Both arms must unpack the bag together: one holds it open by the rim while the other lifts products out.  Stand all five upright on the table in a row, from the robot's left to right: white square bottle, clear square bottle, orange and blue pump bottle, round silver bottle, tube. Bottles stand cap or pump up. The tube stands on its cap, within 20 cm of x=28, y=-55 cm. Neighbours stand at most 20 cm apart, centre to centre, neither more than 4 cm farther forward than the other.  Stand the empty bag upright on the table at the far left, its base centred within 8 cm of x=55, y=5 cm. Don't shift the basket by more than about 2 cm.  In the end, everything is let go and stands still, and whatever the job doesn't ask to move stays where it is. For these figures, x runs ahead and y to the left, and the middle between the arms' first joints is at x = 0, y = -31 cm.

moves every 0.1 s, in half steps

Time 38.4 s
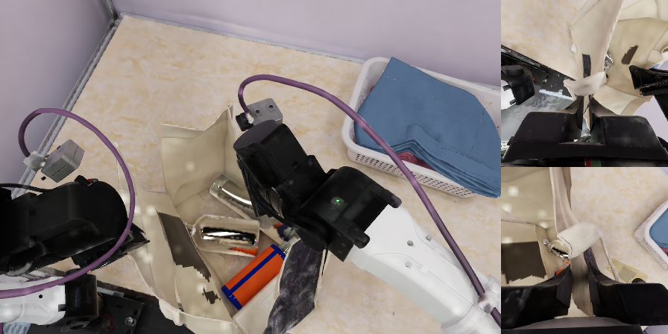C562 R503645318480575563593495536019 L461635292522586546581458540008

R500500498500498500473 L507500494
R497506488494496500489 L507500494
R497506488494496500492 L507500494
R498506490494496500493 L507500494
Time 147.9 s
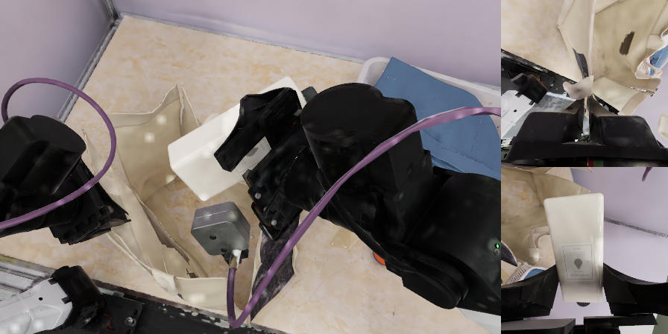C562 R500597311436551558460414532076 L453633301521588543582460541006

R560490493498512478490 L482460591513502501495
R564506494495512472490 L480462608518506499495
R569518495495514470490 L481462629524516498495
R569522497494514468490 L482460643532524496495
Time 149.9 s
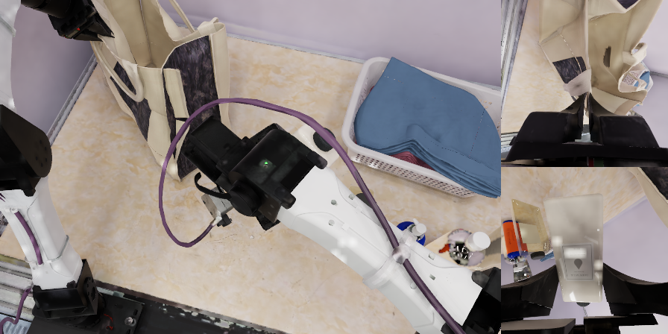C562 R518645323527579555443467575076 L433636392529581551585454525006

R560612491518498399490 L469486580526498512495
R553602491520488400490 L469482564524496513495
R548576494519486413490 L471482549522496513495
R544552495516486424490 L473482542520496514496
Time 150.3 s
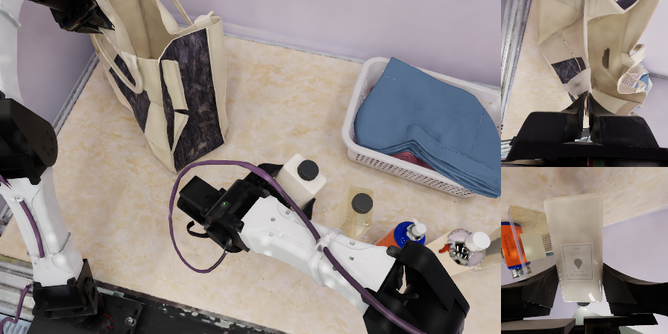C562 R521669323546566559434481573076 L433637397529580552585454523006

R540520496513490437490 L473482540519496512496
R540500494511492446490 L473482540519496512496
R543488489505492447490 L474482537519496512496
R547482484501492448490 L474482537519496512496
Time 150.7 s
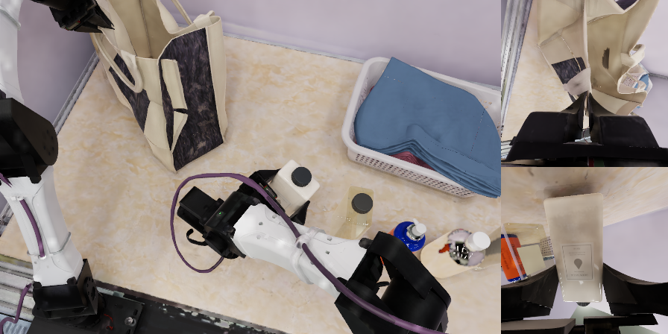C562 R520676325547562563434477571076 L432637397529580553586454523006

R549476481499492447490 L476482535517494512496
R550472479498492445490 L477482533517494512496
R550468479496492445490 L482484527515496509496
R550468479496492443490 L490488519512498505496
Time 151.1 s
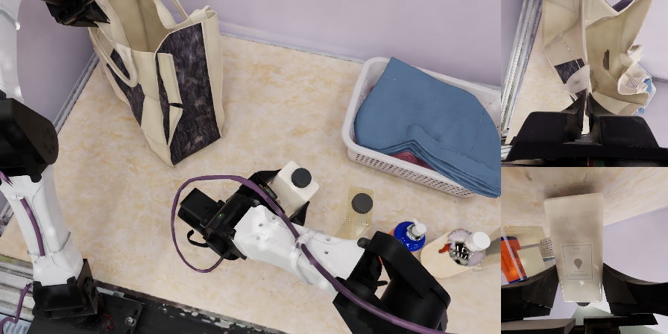C562 R520676325546561564434476571076 L430636400525578557587456522006

R550468477494492444490 L497490511507500502496
R552468477494492444490 L501494504
R548468480495494446490 L506496499
R545468482494494450490 L507498496
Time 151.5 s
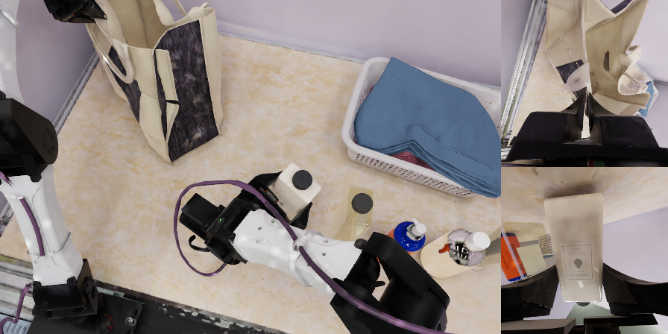C562 R522676324549557565431480570076 L428635402523577560588457521006

R540468486493496456490 L507498496
R534470487495496464490 L507498496
R528472489495498470490 L507498496
R522480490494498477490 L507500496
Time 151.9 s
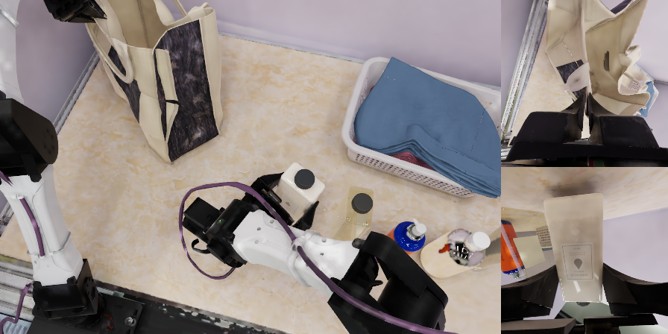C562 R524674324554552566429487569076 L428635402523577560588458521006

R518486489493498481490 L507500494
R513492493493500487490 L507500494
R509496494494500491490 L507500494
R507498494495500495490 L507500494
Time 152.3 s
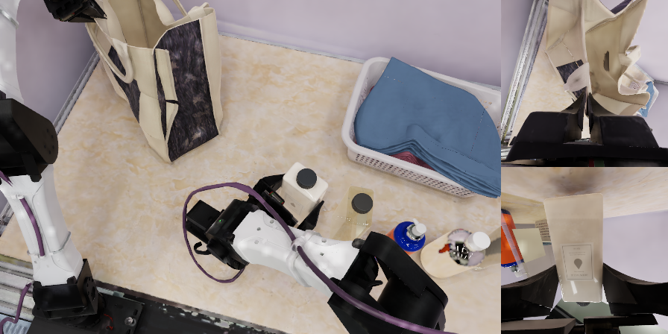C562 R526672323557550565428493569076 L428635402523577560588458521006

L505500495
L505500495
L505500495
L505500495
L505500495
L505500495
L505500495
L505500495
L505502495
R498510500 L505502495
R498518500 L505502495
R498532500 L503502495
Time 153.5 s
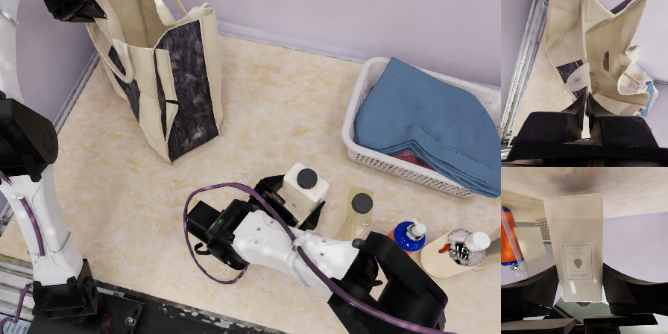C562 R527672322558550565428494569076 L429635402523577560588457521006

R498544500 L503502495
R500546500 L503502495
R500540500 L503502495
R498526500 L501502496
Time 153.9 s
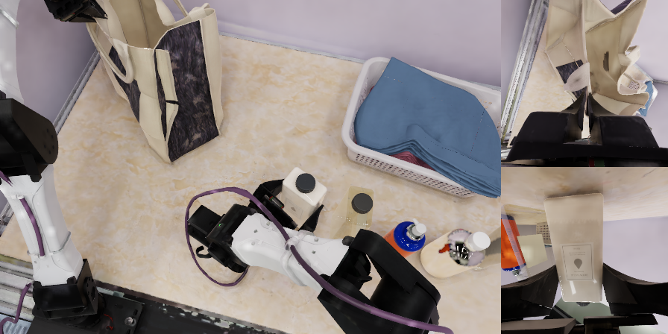C562 R527677322558549565427495569076 L429635402524576560588457520006

R499516502 L501502496
R498514500 L499500496
R500514500 L499500496
R500512500 L499500496
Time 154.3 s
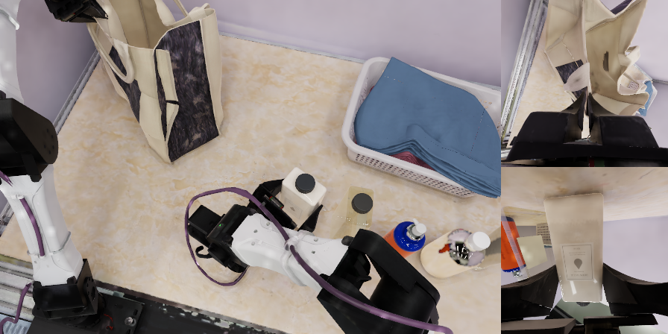C562 R527677322558550565427494569076 L429635402524576560588456520005

R500514500 L499500496
R500512500 L499500496
R500512500 L499500496
R502512500 L499500496
R502512500
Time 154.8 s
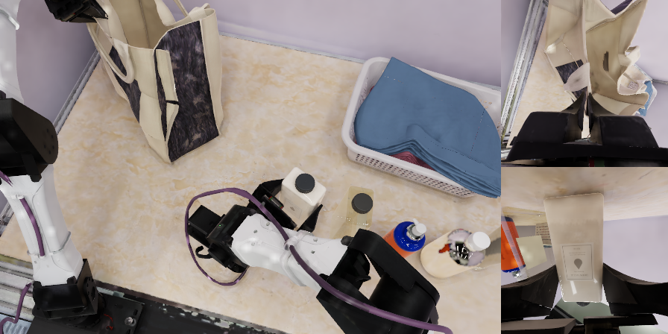C562 R527677323558549566427494568076 L429635402524576560588456520005

R502512500
R500512498
R500510498
R500510498
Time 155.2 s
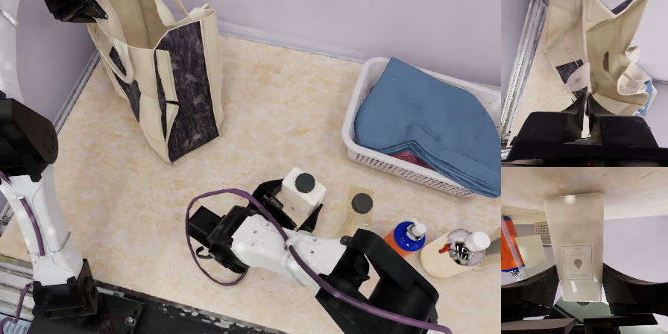C562 R527677323558548566427495568076 L429635402524577560588456521005

R500510498
R500510498
R500510498
R501510498
R501510498
R501510498
R501510498
R501508498
R501508496
R501508496
R499508496
R501508498499502502514 L498500500500498500540
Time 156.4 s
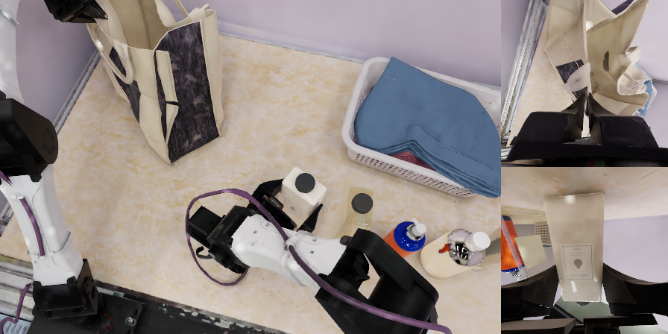C562 R527677323558548566427495568076 L429635402524577559588456521008

R501508498499502502511 L498502500500498500540
R500508498499502502511 L499500502500498502539
L499494513506500500508
R500484502 L498488517511500501505
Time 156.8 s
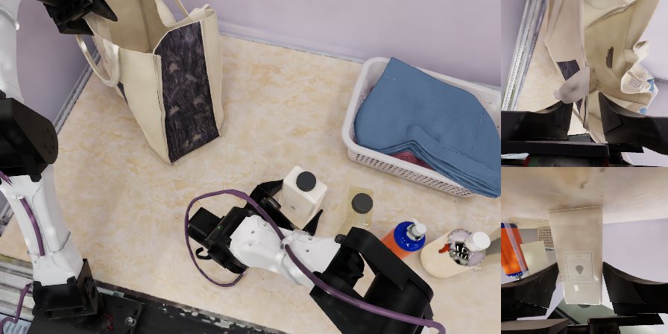C562 R526680322558550564428494569086 L429636400524579556588458523050

R500484502 L498486517511500501500
R500484502 L500488516510500499500
R500484502 L501488512508500500500
R502484501 L498490509506500500500
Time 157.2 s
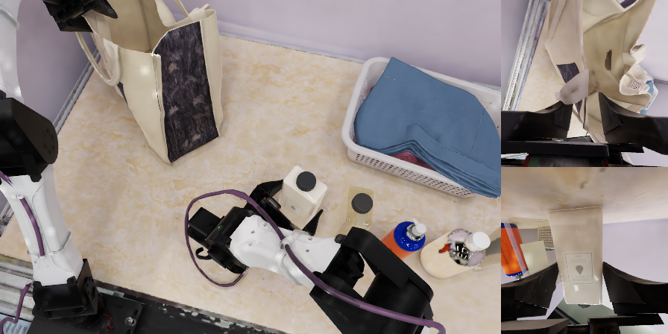C562 R526680322558550564428494569086 L429636401523578558588457522050

R502484501 L501492504
R500482500 L500488498
R497480497 L498486492504500499500
R491474488 L494476483506500499500
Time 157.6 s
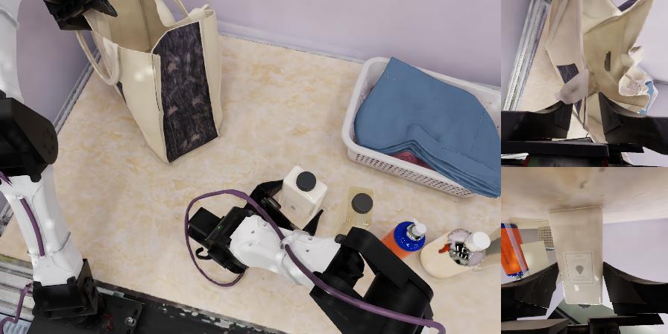C562 R527680322558550564428493570086 L429636401523577559588457522050

R484468479 L491464473507498496500
R474460470500498498500 L487448466514498497500
R468454465 L482438461516498496500
R467452461 L480434455517498496500
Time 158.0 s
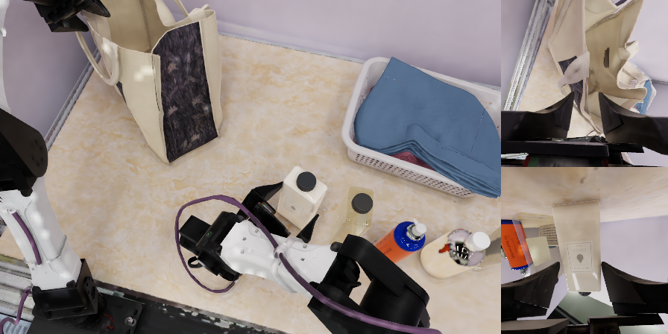C562 R523677318557551565428492569086 L427630396522575563587456521050

R473454459499498496500 L484432453517498496500
R472448455499488496500 L487436439515500500500
R469444452499478494500 L490438428512500505500
R465422451500466500500 L493440421511500510500
